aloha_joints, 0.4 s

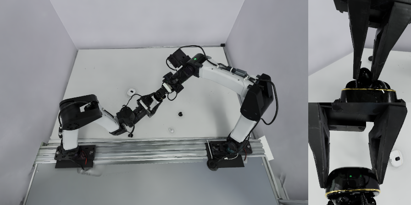R joints 44 101 88 -53 -27 -87, 246 -58 200, -6 59 -81, 69 61 39, 17. L joints -69 116 38 84 -20 15, 223 -25 172, 64 -76 10, -73 -64 -23, 54. Camera -197 -12 876, 49 0 -87, -3 -100 -2
[-1.196, 2.018, 0.661, 1.465, -0.341, 0.262, 0.57, 0.766, 1.757, 1.542, -0.928, -0.475, -1.526, 0.18]

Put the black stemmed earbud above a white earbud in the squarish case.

[-1.195, 2.013, 0.658, 1.476, -0.337, 0.260, 0.45, 0.779, 1.749, 1.533, -0.855, -0.444, -1.473, 0.03]
